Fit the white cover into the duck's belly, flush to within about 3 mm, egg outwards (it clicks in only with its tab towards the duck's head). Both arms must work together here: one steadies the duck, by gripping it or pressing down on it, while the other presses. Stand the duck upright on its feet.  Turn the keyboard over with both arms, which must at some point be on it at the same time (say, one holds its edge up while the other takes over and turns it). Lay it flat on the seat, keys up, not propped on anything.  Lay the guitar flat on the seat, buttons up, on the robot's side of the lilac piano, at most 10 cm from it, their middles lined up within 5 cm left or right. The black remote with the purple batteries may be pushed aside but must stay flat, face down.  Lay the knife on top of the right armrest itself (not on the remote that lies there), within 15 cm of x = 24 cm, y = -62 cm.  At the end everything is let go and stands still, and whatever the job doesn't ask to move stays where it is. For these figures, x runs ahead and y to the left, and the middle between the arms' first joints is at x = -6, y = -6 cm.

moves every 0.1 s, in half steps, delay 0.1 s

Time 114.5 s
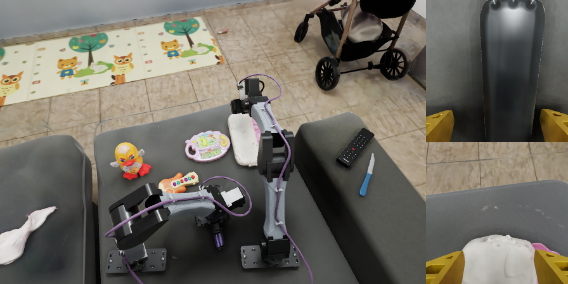C557 R539709437487576564598501520055 L504733315495599511598502522070

R492542512
R495538509
R497522506
R500500506
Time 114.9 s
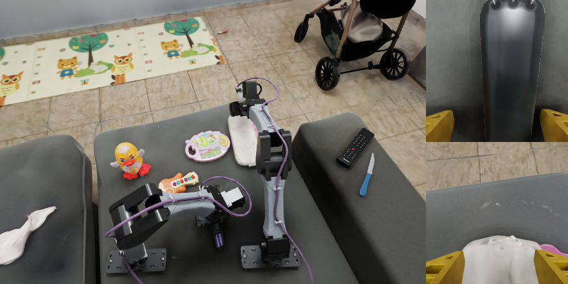C557 R538715438488577562598501518055 L504733315495599511598502522070

R503488506
R503490503
R501492501
R501492501
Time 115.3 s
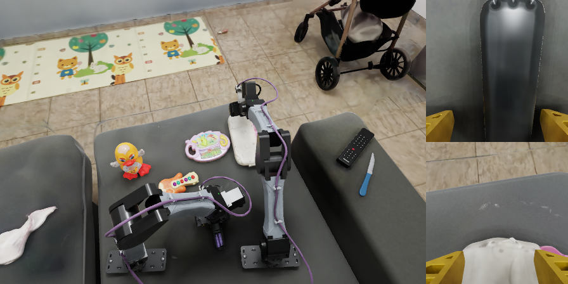C557 R538716439489577563599501517055 L504733315495599511598502522070

R500494500
R500494500
R500494500
R500494500
R500494500
R500494500
R500494500
R500494500
R500494500
R500494500
R500494500
R500494500
R500494500
R498508514 L500486500
R495522528 L499472499
R491538541 L500460500
R491570541 L499448499
R492594531487498499500 L501442499
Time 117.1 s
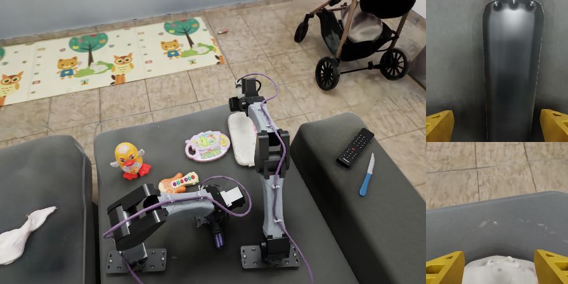C557 R537712445488573568599500517055 L504731315496599512598502522070

R491600527486498498500 L500440500
R489590526487498499500 L500432500497500500520
R488580527490498499500 L501424501496500499520
R490564513490498499500 L512434508491500492511
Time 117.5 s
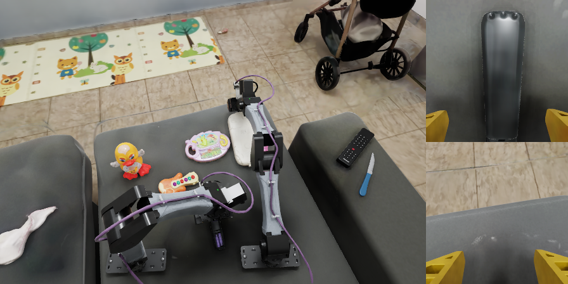C557 R536721452488573567599500517055 L505723316497599512598500522084

R491556497487498499500 L520448514488498486500
R496550469484498499500 L525470518485498481500
R497542456487498499500 L529482522485498478500
R499540449490498499500 L537488524487500474500
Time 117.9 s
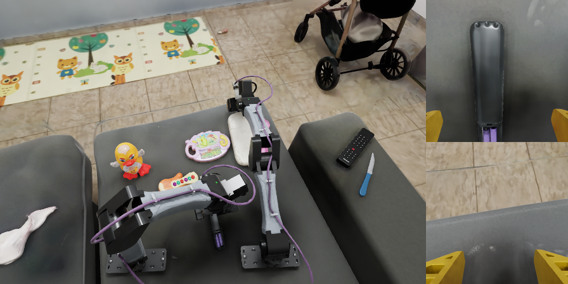C557 R536727453489575565599500517055 L508718318503599510597495523090

R500500462 L550488531489500468500
R506504447496500502500 L558490538492502465500
R511506430492500500500 L559492542493502463500
R516508413484500499500 L561496544493504463500
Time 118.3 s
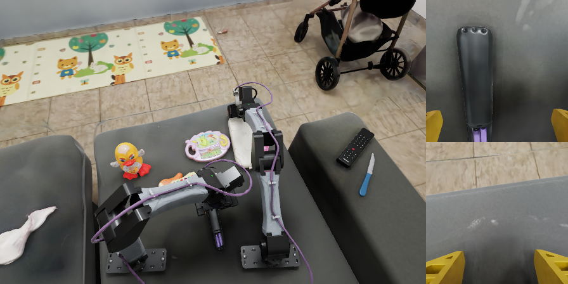C557 R537728446489576564598500517055 L511717322513599505596486524090

R520510406479500499500 L561500546493504463500
R520512406477500498500 L558502546495504465500
R520516400474500498500 L557500548496506463500
R527520396472500495500 L554498551497506462500
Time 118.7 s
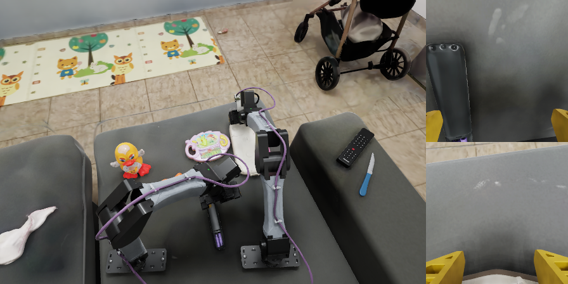C557 R538727434489579560598500518055 L516718328526596504593474525090

R529522390469500495500 L552498552499506460500
R534526386466500495500 L548500551500508462500
R533528380463500495500 L545500548500508465500
R533532375462500494500 L540502548500510465500
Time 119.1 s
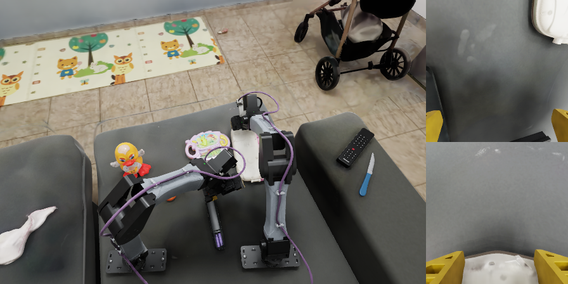C557 R541725423490583555598500518055 L521717335541591505588459524090

R533536369459500494500 L538500550503510465500
R532538368457500493500 L534498551503510465500
R533540366456500494500 L534494551506510464500
R530542372457500493500 L531492551507512463500
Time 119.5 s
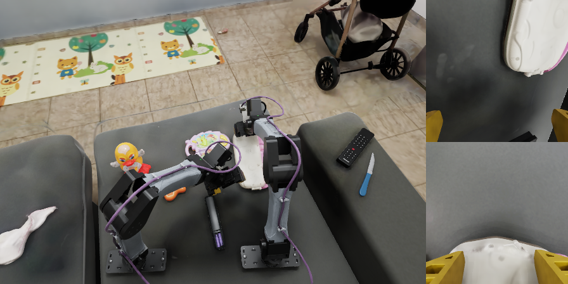C557 R544724412492587549598500518055 L524717342552585505583448522090

R530542377459500494500 L528490552509512464500
R525542400464500494500 L526488552509512464500
R522542419469500495500 L526484552512512464500
R517512436472500495500 L523484546512512467500
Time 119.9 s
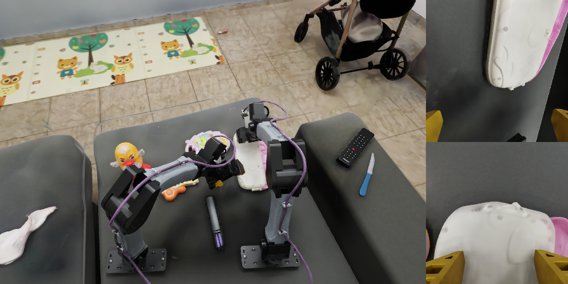C557 R546724404493590543598500518055 L526716349563578507576437518090

R517482444473500497500 L520484540512512470500
R516454451473502497500 L517484538511512471500
R515452464480502498500 L515488528508512477500
R536444471479506496460 L515494519505510483500
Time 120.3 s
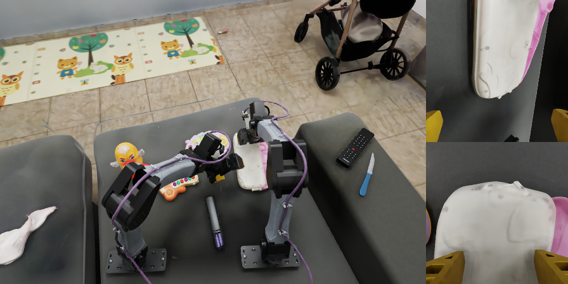C557 R546722400493593535598500518055 L527714354570571509569429514090

R560446463470510494460 L514496511502508486500
R564456461470510494462 L513498510503508489500
R572484447463512493483 L513500510503508489500
R571524427453510494500 L513500510503506489500
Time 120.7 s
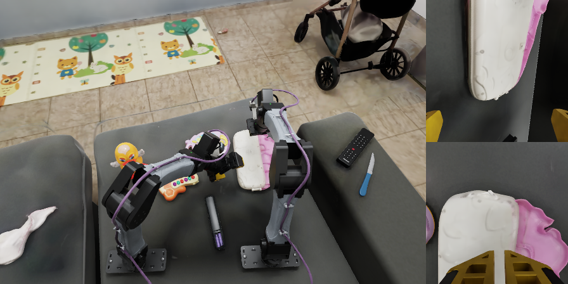C557 R553710401496594533599500512002 L528713355572569509568427512090

R568538422449510493500 L509498508501504490500
R551540438457506496500 L506496508501504493500
R542534441462504497500 L503494506
R534526444465504497500
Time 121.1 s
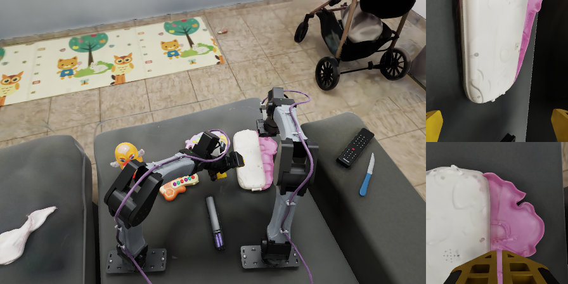C557 R563710395499598520600499506000 L529713356575565508565424510090

R532522448466504498500
R533522451469504498500 L501496501
R530524451470502499500 L501496501
R526526453470502499500 L501496501
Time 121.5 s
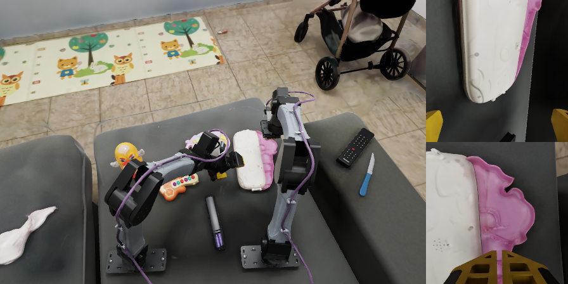C557 R567710392500599513600499503000 L529713356576565507564424510090

R521524457473502499500 L501496501
R521522460473502499500 L501496501
R521522457473500499500 L501496501
R519522460476500499500 L501496501
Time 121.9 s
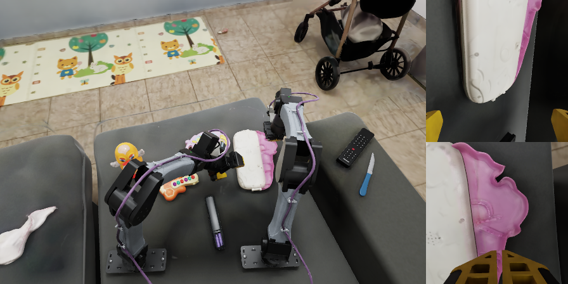C557 R569710390501600509600499501000 L529713356576565507564424510090

R513522463476500499500 L501496501
R508522466477498501500 L501496501
R505522469480498501500
R505524469480498501500
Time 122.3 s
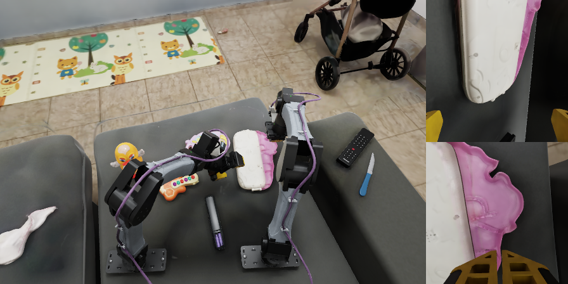C557 R571710389501600507600499501000 L529713356576565507564424510090

R505524469480498501500
R505522472483498500500
R505512480487500499500
R504504487494500500500
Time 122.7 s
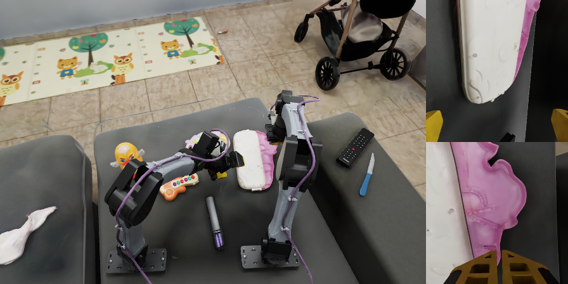C557 R571713386501600500600499501000 L529713356576565507564424509090

R501500493
hold
hold
hold
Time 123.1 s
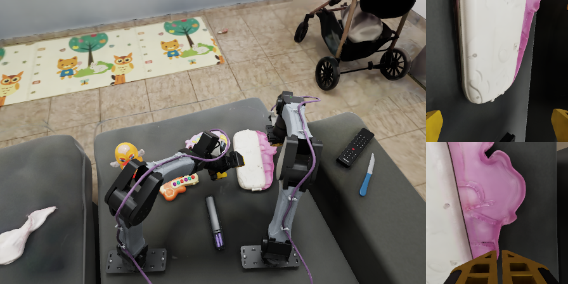C557 R572713385501600498600499501000 L529713356576565507564424509090

hold
R487496529503498500540
R475494556507498498540
R469494567510498498540
R457496569511496500518
R448494567508498500510
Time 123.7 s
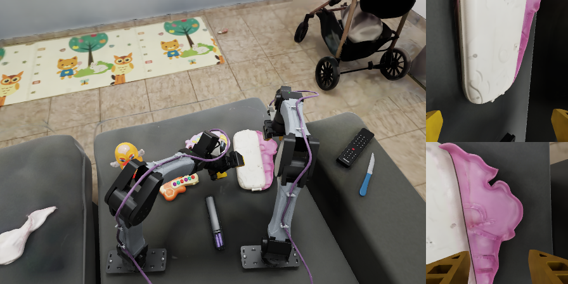C557 R570712393502600502600498503050 L529713356576565507564424509090

R452492562508500500500
R447494562510502501500
R441496557509502503500
R445496553509502503500
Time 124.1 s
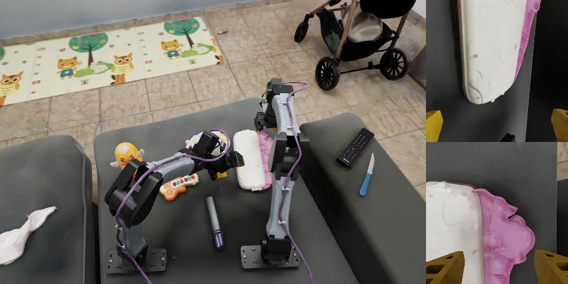C557 R564711404502600509600498507055 L529713356576565507564424509090

R438512551509502503500
R433526547507502504500
R440530540506502503500
R437540540507502504500
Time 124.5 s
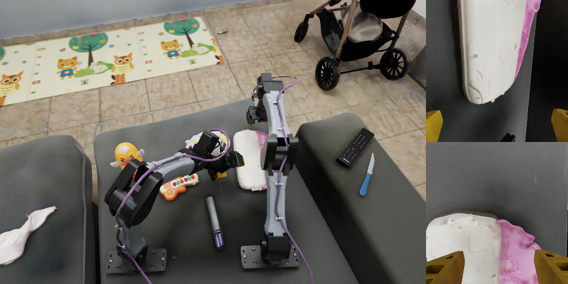C557 R556712413501599515600498509055 L529713356576565507564424509090

R435544537507502504500
R443536537510502504500
R453550538510502504500
R464564535510504504500
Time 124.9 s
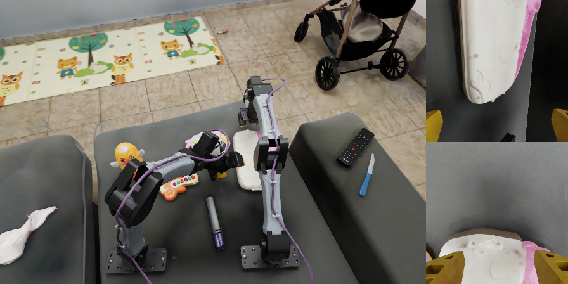C557 R548718416500599515599498511055 L529713356575565507565424510090

R476572535510504504500
R481564534510506504500
R481518540517504505500
R483502536516504504500
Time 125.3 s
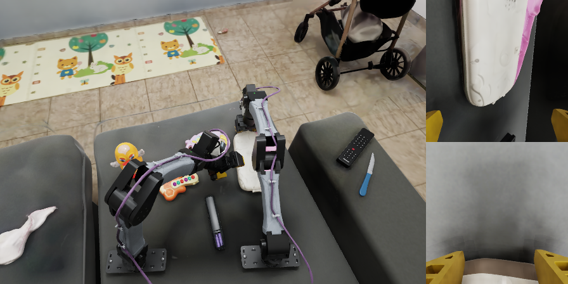C557 R546730417500599512599499511055 L529713356575565507565424510090

R485504508511504503500
R485504483510504504500
R489496471511504503500
R492476471514502502500
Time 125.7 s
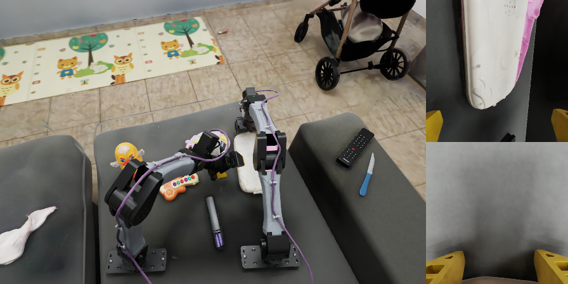C557 R546734415500599512600499510055 L529713356575565507565424510090

R492474479518502504500
R494474478518502504500
R496476472517502502500
R498474473517502502500
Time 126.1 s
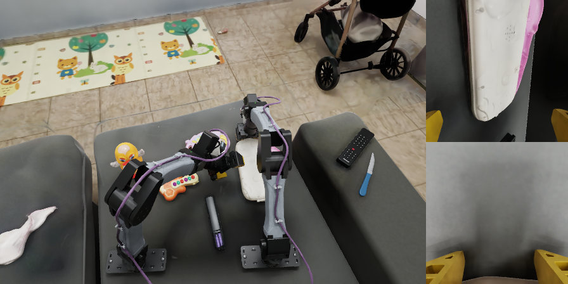C557 R547734407500599514600499509055 L529713356575565507565424510090

R499474472517502502500
R499474472516502504500
R501474470516500504500
R501474470516500504500
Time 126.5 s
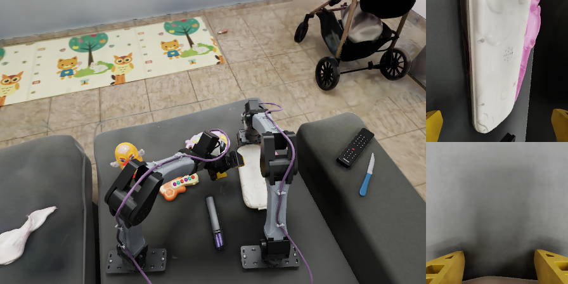C557 R548734399500599515600499510055 L529713356575565507565424510090

R500474486516502504500
R497474503514502502500
R496476513514502502500
R496476516513502504500
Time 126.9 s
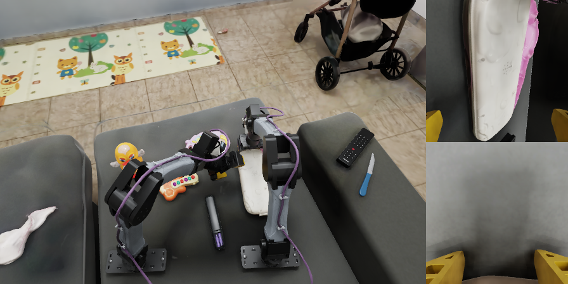C557 R548734394500599516600499510055 L529713356575565507565424510090

R495442520513502504500
R496408524513502504500
R498378528513502504460
R501356531513504504460
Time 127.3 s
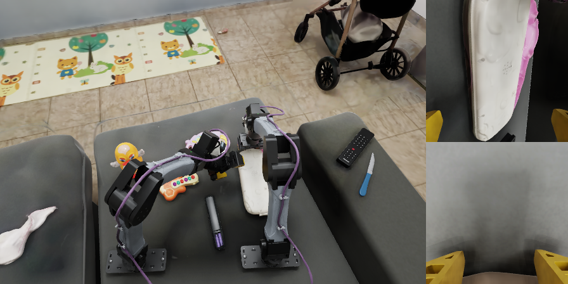C557 R548731395500599516600499510047 L529713356575565507565424510090

R527378503503514503462
R552412472492526503483
R547450462487524505500
R551472452485530505500
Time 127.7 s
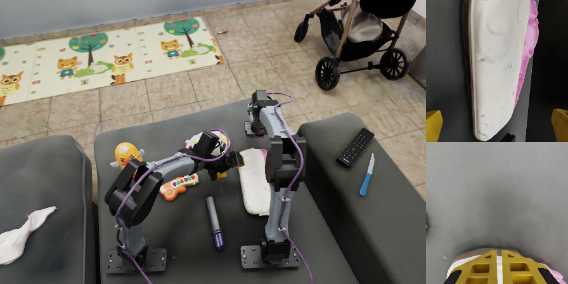C557 R553716397500598518600499504000 L529713356575565507565424510090

R551474452486532503500
R536474465492526503500
R537474461492528503500
R536476459492528503500
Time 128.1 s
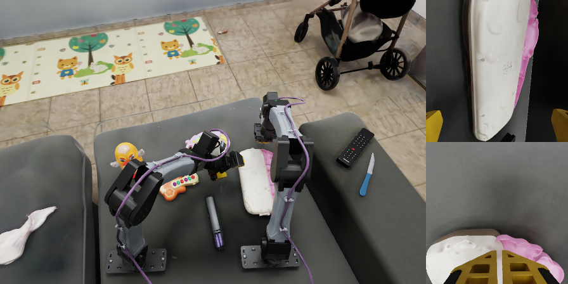C557 R561716391501600508600500491000 L529713356575565507565424510090

R534480455490528502500
R524482463493522502500
R517482464493520502500
R515482467493518502500
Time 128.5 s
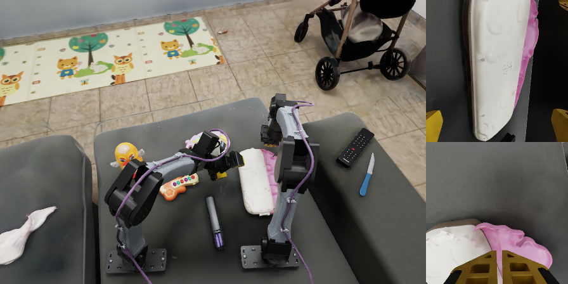C557 R567716387501600503598500481000 L529713356575565507565424510090

R513480468494518500500
R515480470496516502500
R512480470496516502500
R512480473496514502500
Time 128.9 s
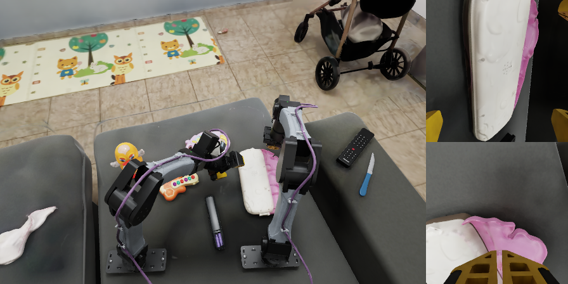C557 R570716384501600500597499475000 L529713356575565507565424510090

R509480473496514502500
R509480473496514502500
R505482477497512500500
R501482482497508500500
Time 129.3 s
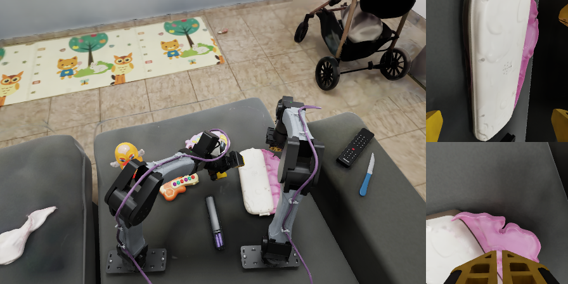C557 R572716382500600498596499470000 L529713356575565507565424510090

R498482484500506500500
R497482486
R497482486
R497480489
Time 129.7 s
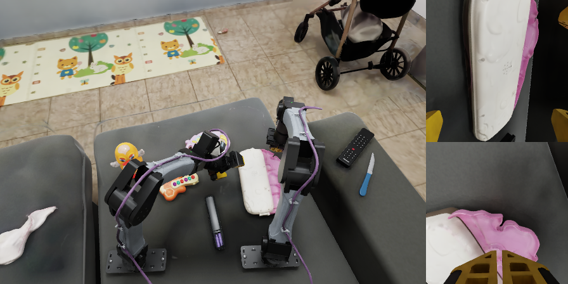C557 R572716381500600497595499470000 L529713356575565507565424510090

R497482492
R497490494
R498498496
R498504496
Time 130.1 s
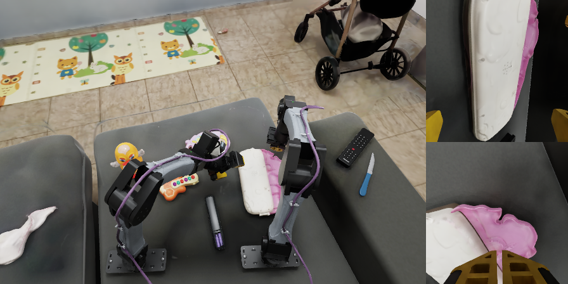C557 R572713380500600499595499468000 L529713356575565507565424510090

R499504499
hold
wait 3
R498522490 L506512497
R497542477 L511524494500504500500
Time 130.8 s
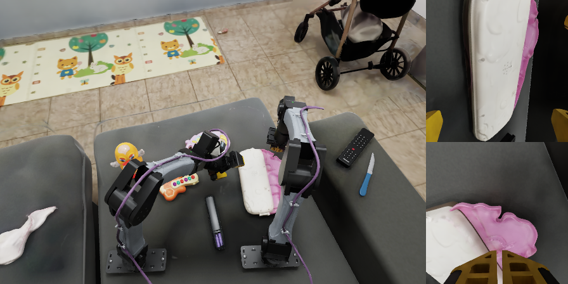C557 R572713379500600497594499467000 L529713356575565507565424510090

R495556470 L517532494
R497550486508500500500 L522540494500506500500
R500528508516500498500 L522542494500506500500
R502516524517500497500 L524552495499506501500
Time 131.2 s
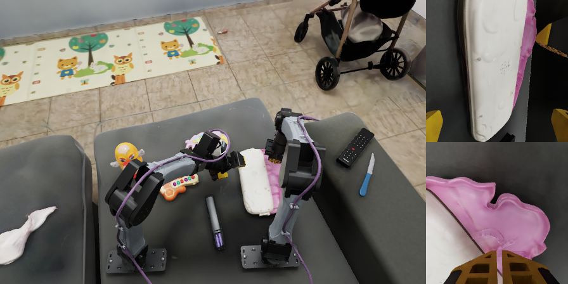C557 R570723370499599490594497467000 L530713356576565507564424508090

R504512531517500497500 L525552499499508501500
R504508528516500498500 L523544499500506500500
R505510521513500498500 L524538501501506499500
R503512520510500498500 L526534502503508500500
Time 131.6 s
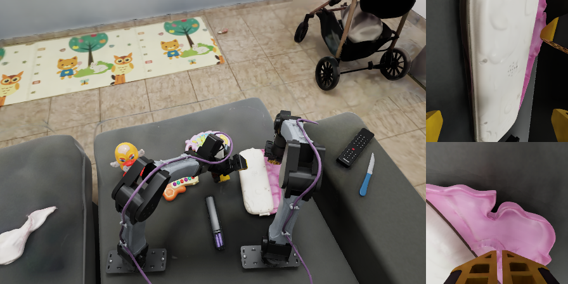C557 R571725371500600493594498467000 L532718355575566505565425508090

R503512520510500498500 L528536502503508500500
R502510518510500498500 L523534502501506499500
R503512517507500498500 L518536498500506500500
R502514516507500498500 L520536499500506500500
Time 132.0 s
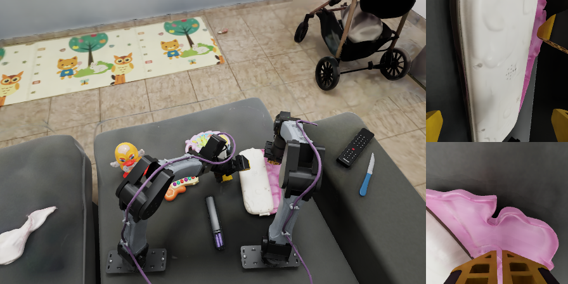C557 R571727371500600494594498467000 L535719355576565504565424507090

R503516517507500498500 L523538499500508500500
R503520517507500498500 L524538498500508500500
R503518517507500498500 L518534498501508499500
R502516516507500498500 L514530497501506499500
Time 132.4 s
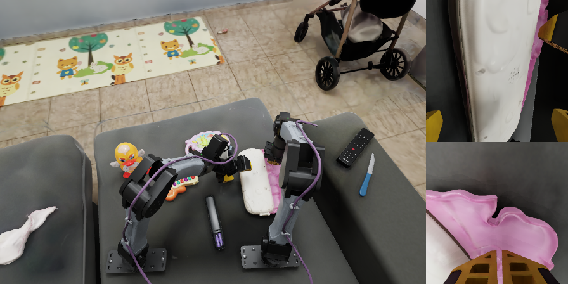C557 R571727371500600495594498467000 L537721356576565503565424507090

R502514516506500500500 L511528497501506499500
R502514516506500500500 L511528497501506499500
R500514514506500500500 L510528495500506500500
R499512513 L510530495500506500500
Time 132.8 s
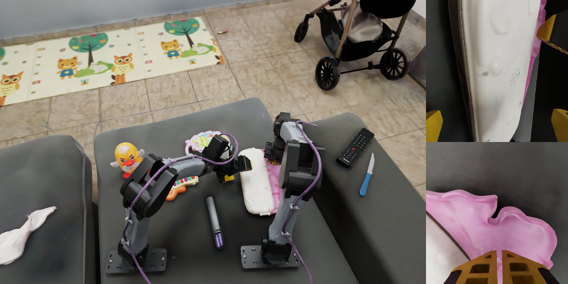C557 R571728371501600495594498467000 L537721356576565503565424506090

R499512510 L508524494
R499508507 L506512497
R500508503 L504500498
R499508499 L503496500
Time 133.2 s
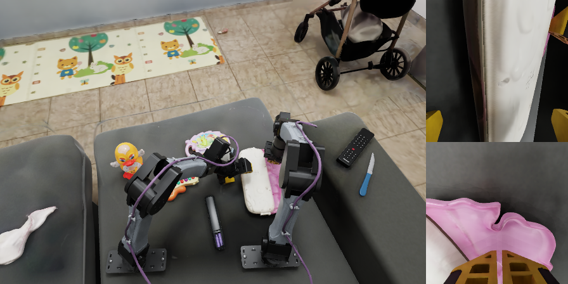C557 R571728373501600498594498467000 L538725355575566501565425505090

R499508499
R497508497
R499506499
R498506496
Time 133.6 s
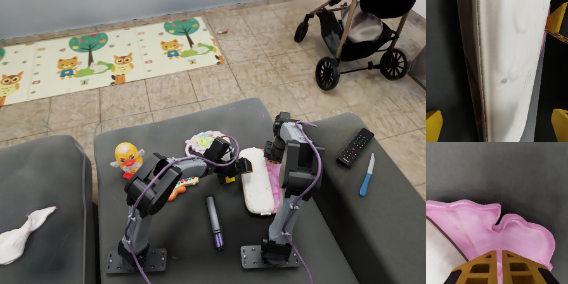C557 R571728373501600498594498467000 L539724355576565501565424504090

R500506497
R500506497
R500506497 L506512500
R500506497 L514522500
R500506497 L526524502
R500506497 L534522502
R498506496 L534522499
R500506497 L532522498495494506500
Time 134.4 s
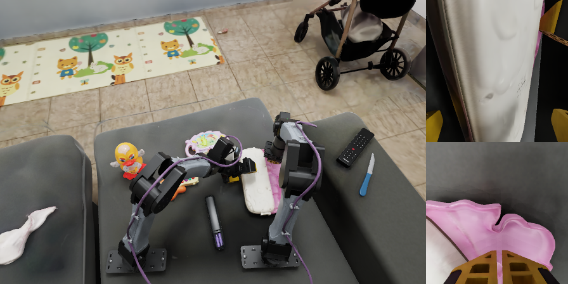C557 R571728373501600498594498467000 L544725356578563501563422501090

R500506497 L517524500495494509500
R500506497 L514516502495492509500
R498506496 L517504502495492509500
R498506496 L518496501496492507500
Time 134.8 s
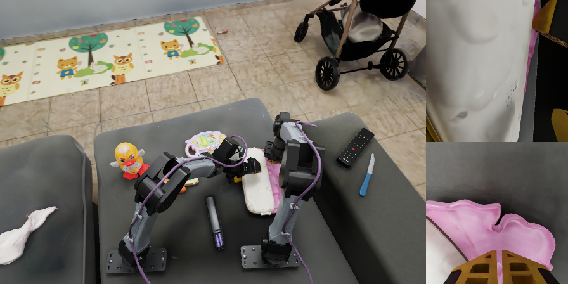C557 R572728373501600498594498467000 L547725356577563500563423501090

R498506496 L520486499497494506500
R498506496 L517484500
R498506496 L516484498
R498506496 L516484498
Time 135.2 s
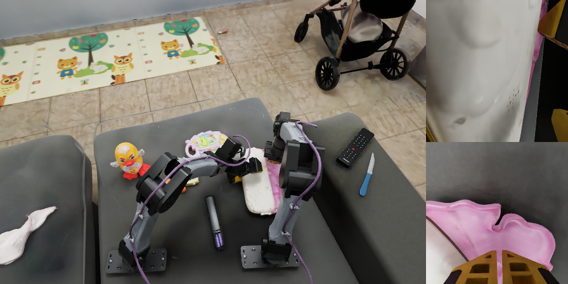C557 R572728373502600498594498467000 L548725356575567501567425503090

R498506496 L516482498
R498506496 L516482498
R498506496 L514482497
R500506497 L513482498
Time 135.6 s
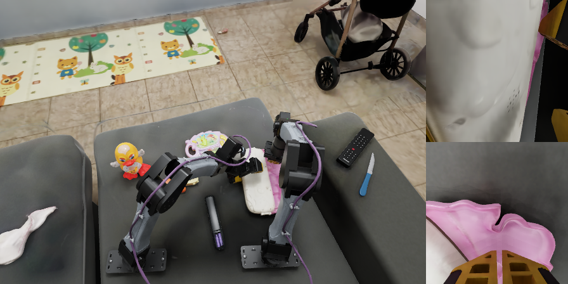C557 R572728373502600498594498467000 L548725356574567501567426504090

R500506497 L513484498
R498506496 L511484500503500494500
R498506496 L509484503503502494500
R498506496 L506484505504502493500
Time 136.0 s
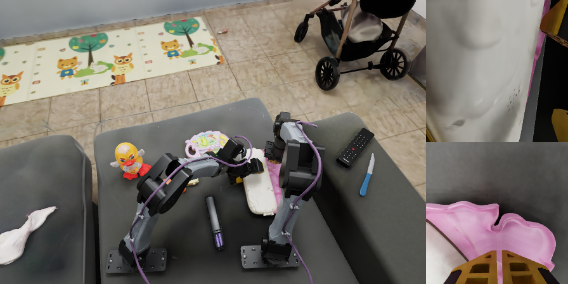C557 R572728373502600498594498467000 L549725355574568500567426506090

R498506496 L506484505505502494500
R498506496 L506486505505502494500
R497506497 L506486505505502494500
R497506497 L506486505504502496500
R497506497 L506486505504502496500
R498506496 L506486505504502496500
R497506497 L504486507504500496500
R498504496 L503480506505500486500
R500502497 L502474507505500477500
R500500497 L497472506505500472485
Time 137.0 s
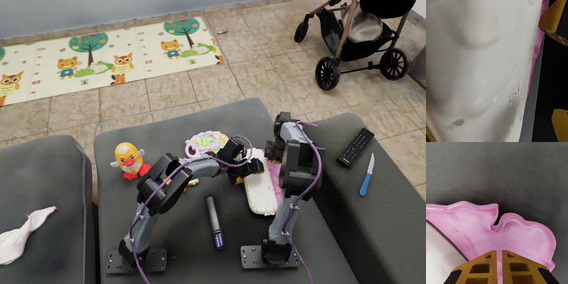C557 R572728374502600499594497467000 L550724355575566500566425505090

R498500493 L492472506503498470485
R497500492496498504500 L489466506503498467476
R495498490495498506500 L487460507505496466483
R494498489495498506500 L488454510506496464483
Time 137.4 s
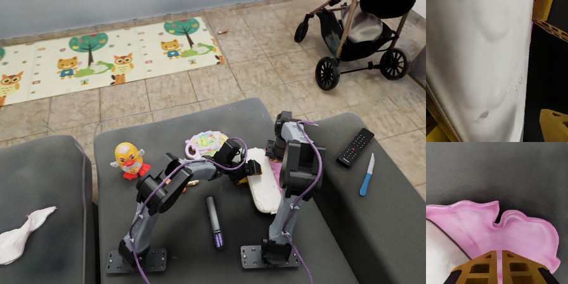C557 R574728375503600500594497466000 L550724354583556498556417505065

R495498487495498506500 L488450510508494466491
R494498486493496504500 L488462510506494473460
R492498485492496506500 L488476510507494481460
R491470483492496506500 L490480510507494487460
